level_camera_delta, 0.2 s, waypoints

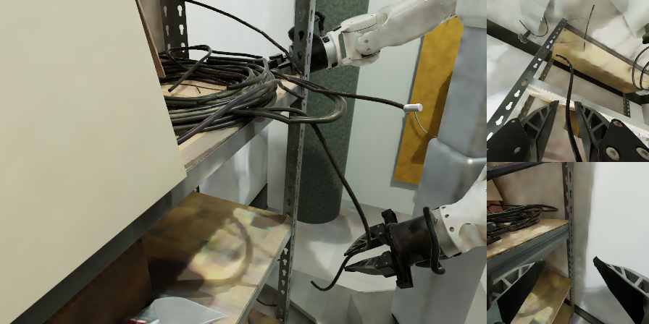R 33 204 822, -95 29 -9, -9 4 100, 78. L 195 469 503, -76 59 25, -9 29 -95, 26. Camera 170, 0 46 89, 100 1 0

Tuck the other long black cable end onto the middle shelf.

L494505501500499500474
